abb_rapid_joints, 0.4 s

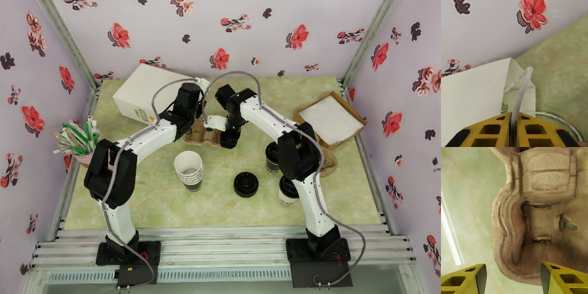R joints 33 131 116 -66 -9 -46, 391 -22 77, 4 21 -98, 98 -18 0, 42. L joints -30 106 77 1 -22 19, 504 100 201, 89 -6 -45, -28 -84 -46, 3. Camera -168 8 965, 51 0 -86, -2 -100 0
T_ROB_R: MoveAbsJ [33.2,131.4,115.6,-65.6,-8.5,-46.3], vmax, fine, tool0;
T_ROB_R: g_MoveTo 42.4;
T_ROB_L: MoveAbsJ [-29.6,106.0,76.9,1.0,-22.3,18.9], vmax, fine, tool0;
T_ROB_L: g_MoveTo 3.0;

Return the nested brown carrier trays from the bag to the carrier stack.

T_ROB_R: MoveAbsJ [34.2,130.8,113.5,-64.3,-9.3,-45.5], vmax, fine, tool0;
T_ROB_R: g_MoveTo 42.1;
T_ROB_L: g_MoveTo 0.0;
